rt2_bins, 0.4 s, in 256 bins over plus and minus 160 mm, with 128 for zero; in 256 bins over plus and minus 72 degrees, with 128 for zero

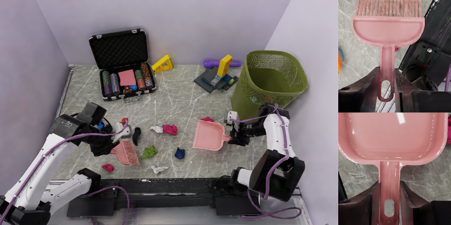R 183 -284 130, 16 65 -74, 96 -26 -2, 26. L 116 224 189, 14 -36 -92, -93 -36 0, 21. Camera -180 9 947, 52 -3 -85, -2 -100 3

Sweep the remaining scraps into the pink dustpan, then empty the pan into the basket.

0 127 128 123 127 127 131 255 128 128 128 128 128 128 255
